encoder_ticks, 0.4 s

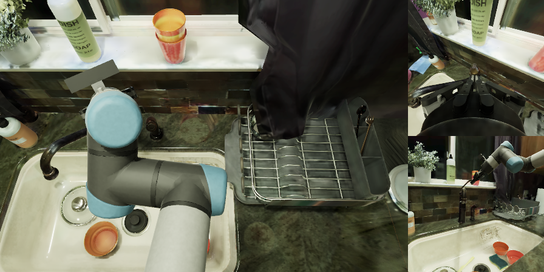R joints -187 -76 93 -145 -64 -30, 714 160 305, 60 38 -71, 53 -85 0, 1. Camera 358 -74 823, 45 1 -89, 1 -100 -1
-77,1181,3110,400,1323,1710,1

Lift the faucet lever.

-125,1082,3162,467,1352,1666,68
